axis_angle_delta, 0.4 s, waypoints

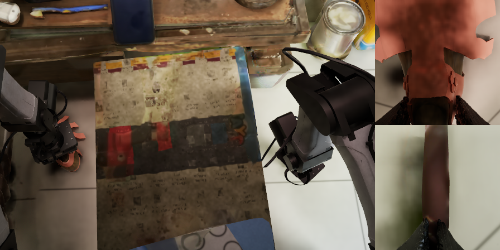R 270 -259 -260, 20 -20 -96, -74 -67 -1, 9. L 284 331 -211, -3 0 -100, 45 -89 -1, 40. Camera 0 -3 860, 31 2 -95, 0 -100 -2

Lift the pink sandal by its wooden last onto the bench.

right position: -0.2 0.0 15.3; rotation: 0.00 0.03 1.00 24.5; gripper: 0.0
left position: -0.8 -0.1 14.0; rotation: 0.00 -0.04 -1.00 21.3; gripper: 0.0
